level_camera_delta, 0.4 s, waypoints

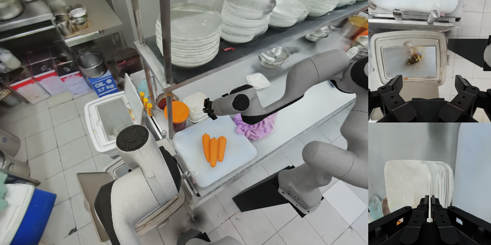R 140 806 568, -30 83 47, 42 56 -72, 3. L -99 650 155, 1 100 -1, 54 -1 -84, 85. Camera 946, 2 86 51, 100 -2 0

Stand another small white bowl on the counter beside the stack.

R504493497503500499497 L500500500
